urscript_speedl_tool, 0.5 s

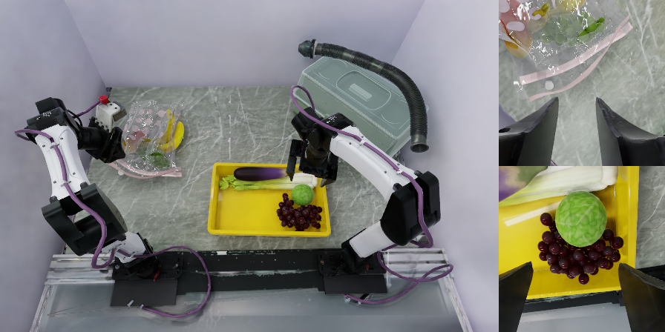R 186 800 430, 3 98 17, 98 1 -21, 87. L -370 736 486, 40 76 52, 80 -1 -60, 39. Camera 942, 1 86 51, 100 -1 0

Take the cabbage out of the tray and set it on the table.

speedl(in_tool([0.000, 0.001, -0.002, -0.01, 0.00, 0.00]), a=5) # right
rq_move(0) # right
speedl(in_tool([0.000, 0.000, 0.000, 0.00, 0.00, 0.00]), a=5) # left
rq_move(139) # left
